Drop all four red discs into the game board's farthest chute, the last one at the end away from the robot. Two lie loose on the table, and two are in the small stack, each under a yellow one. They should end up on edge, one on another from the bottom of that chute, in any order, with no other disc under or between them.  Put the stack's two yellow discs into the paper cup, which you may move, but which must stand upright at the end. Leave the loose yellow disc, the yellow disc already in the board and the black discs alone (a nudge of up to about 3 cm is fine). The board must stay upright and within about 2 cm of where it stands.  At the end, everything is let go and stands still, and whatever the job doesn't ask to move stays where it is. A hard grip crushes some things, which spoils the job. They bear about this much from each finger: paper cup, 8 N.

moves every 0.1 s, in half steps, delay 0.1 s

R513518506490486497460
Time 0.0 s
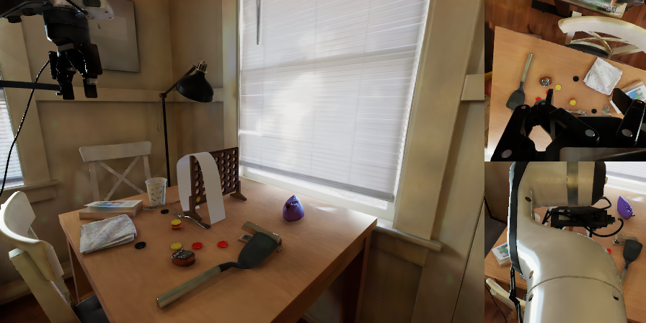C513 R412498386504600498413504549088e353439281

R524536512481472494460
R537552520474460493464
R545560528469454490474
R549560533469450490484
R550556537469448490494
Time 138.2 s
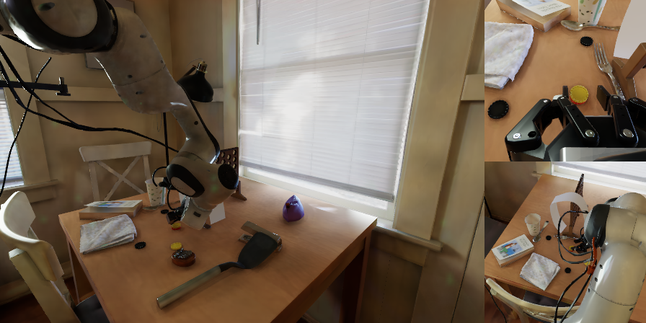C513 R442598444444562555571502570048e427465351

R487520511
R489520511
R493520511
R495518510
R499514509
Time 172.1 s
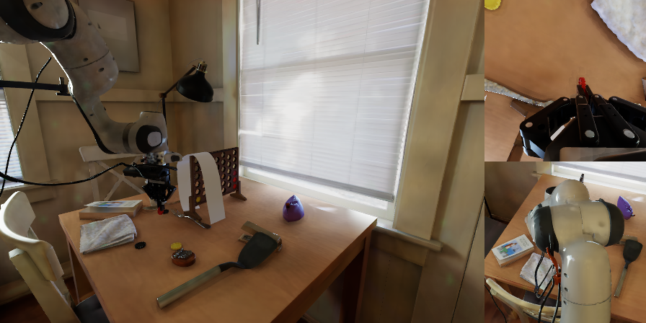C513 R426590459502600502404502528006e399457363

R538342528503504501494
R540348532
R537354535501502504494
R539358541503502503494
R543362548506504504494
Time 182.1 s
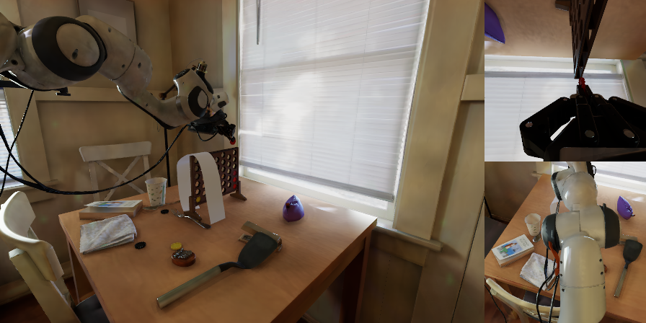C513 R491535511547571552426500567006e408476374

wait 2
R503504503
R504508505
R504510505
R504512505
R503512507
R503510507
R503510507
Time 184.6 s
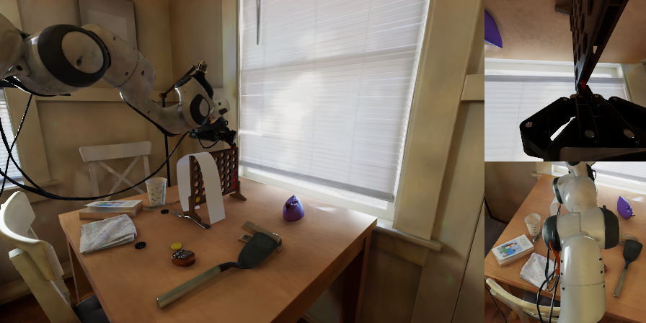C513 R492541512547571553425500567006e409479375

R501492502
R501492502
R501492502
R501492502
R500496500
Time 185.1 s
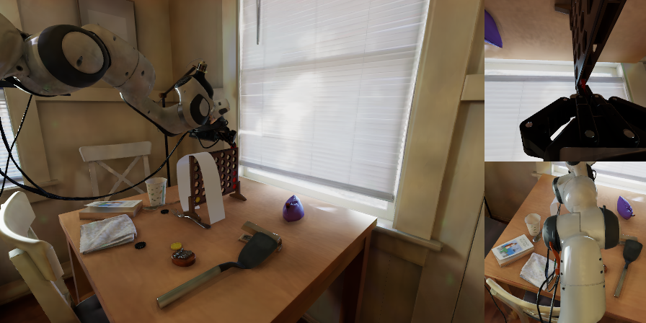C513 R492540512547571553426499567006e409479375

hold
hold
hold
hold
hold
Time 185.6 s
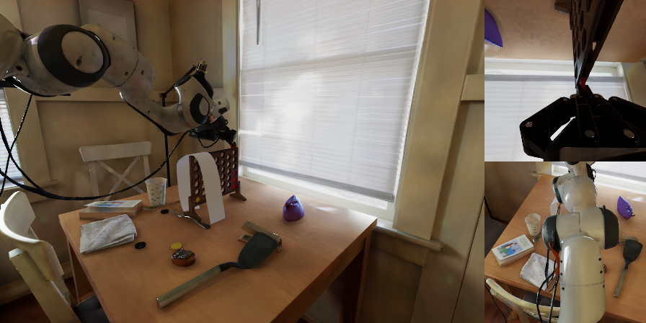C513 R492540512547571553426500567006e409479375

hold
hold
R500498500500500500514
R500498500500500500512
R500500500500500500511
hold
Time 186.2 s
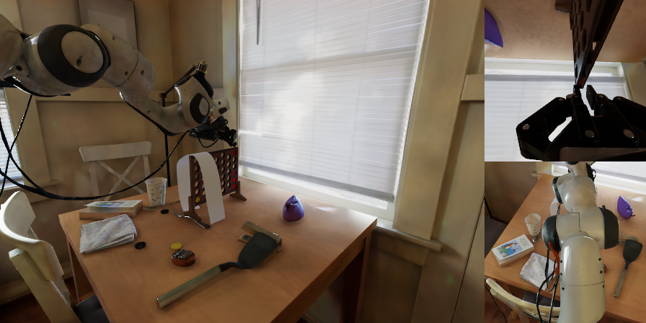C513 R492540512547571552426500567017e408479375

hold
hold
hold
hold
hold
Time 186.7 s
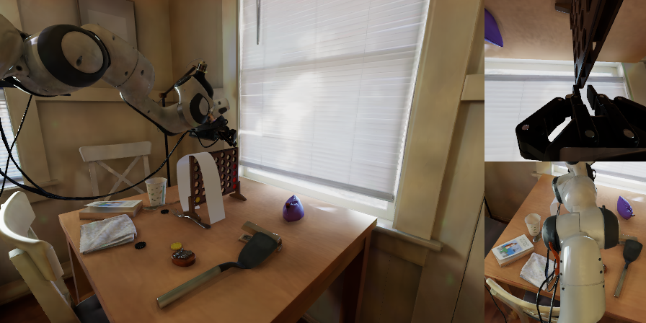C513 R492540512547571552426500567018e408478375

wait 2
R489460489
R481418477
R460390455500500500530
R443376432498500501530
R423384407497502503527
R412396390495502504517
R405408377494500507509
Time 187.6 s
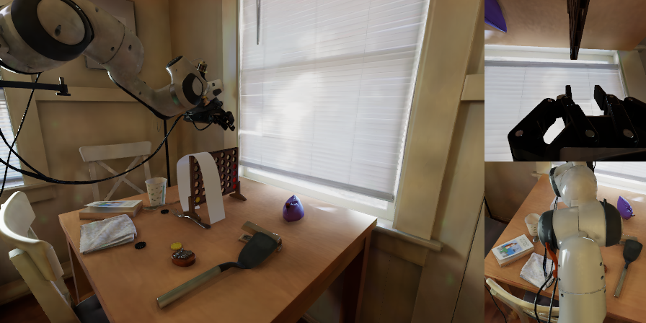C513 R487520508549568554426500567044e404466369

R401416372494500507500
R422448394494500507500
R445476420494500507500
R465500445496498506500
R479512465
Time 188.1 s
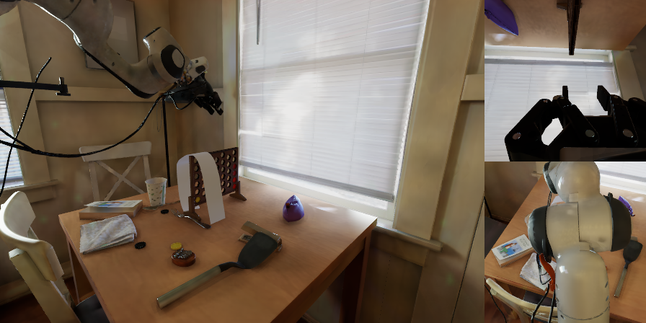C513 R476506495549569553427500568048e395449356

R485514476
R485508482
R486500486
R488494492
R493494494
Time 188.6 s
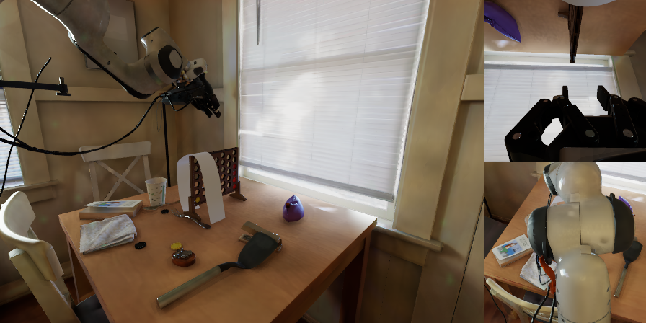C513 R474508492548571552427500568048e394447353

R497496499
hold
R503502503
R504502505
R504500505
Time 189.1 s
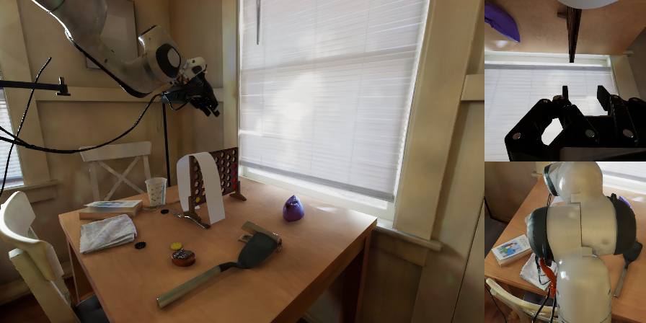C513 R473507491547571553426500567048e394446352

R504500505
R504500505
R504500505
R504500505
R504500505
R481500511500500500539
R464500518500500500539
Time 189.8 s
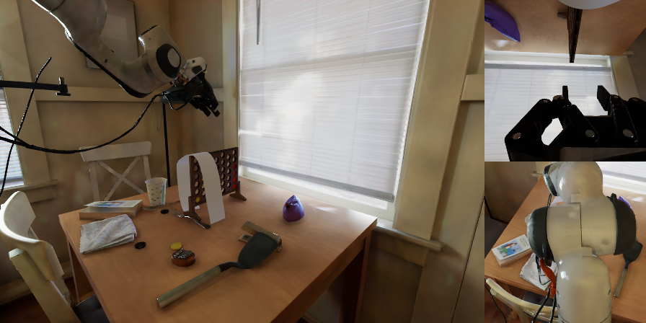C513 R473507491547571553426500567050e394446352

R453500522500502500536
R461500517500504500527
R468502512501504502517
R476502505501506502508
R480502503499506503500
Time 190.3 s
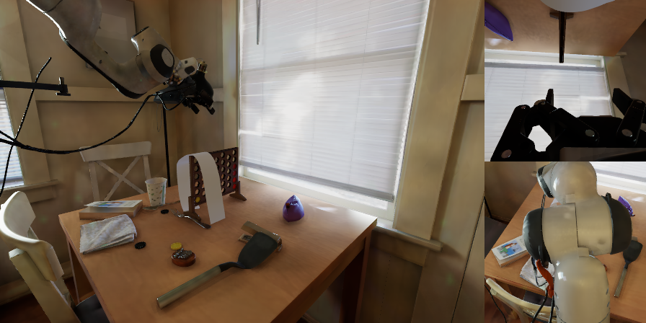C513 R466507494547570554424500565088e392446353

R479504501498506501500
R479504501499506503500
R481504501499506503500
R480504499499506503500
R482504498499506503500
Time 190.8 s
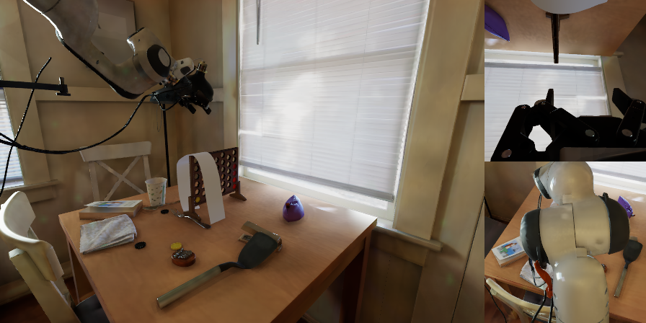C513 R462507496547570555424500565088e390446353

R488504496499506503500
R493504494497506503500
R497504493496508501500
R499504492496508501500
R497502493499506503500
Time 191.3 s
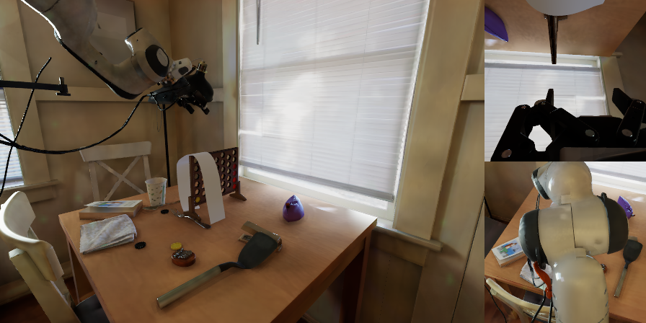C513 R460507497547570554424500565088e390446353

R498502494499506503500
R498500494
R499498496
R499496498
R499496498
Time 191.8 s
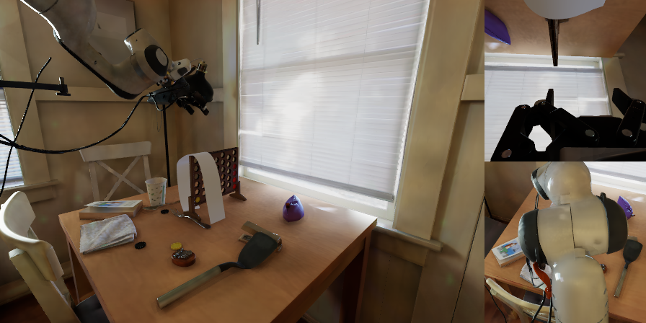C513 R460508496548570553426500567088e390446353

hold
hold
hold
hold
hold
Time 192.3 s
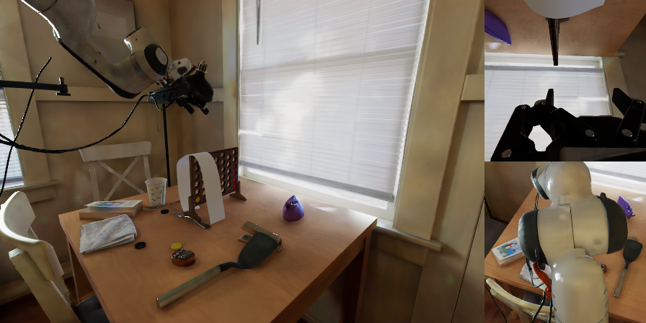C513 R460507496548570552426500567088e389446353

hold
hold
hold
hold
hold
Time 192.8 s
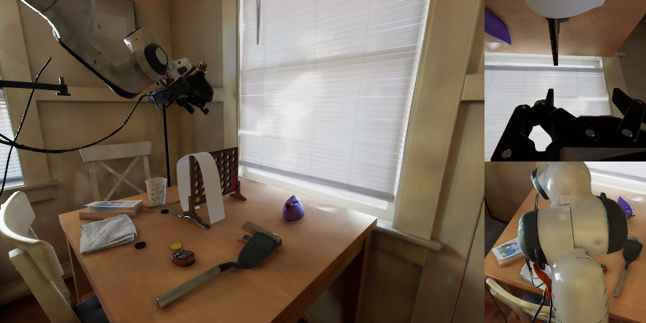C513 R460507496548570553426500567088e389446353

hold
hold
hold
hold
hold
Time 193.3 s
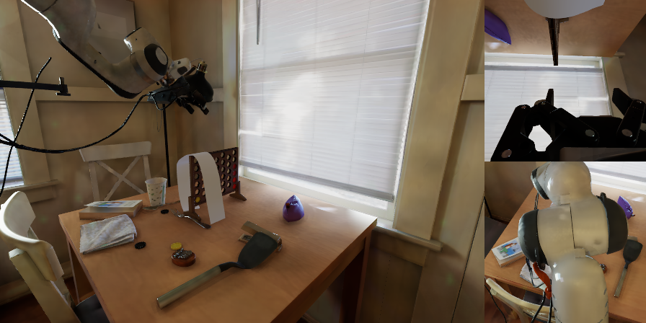C513 R460507496548570553426500567088e389446353

done
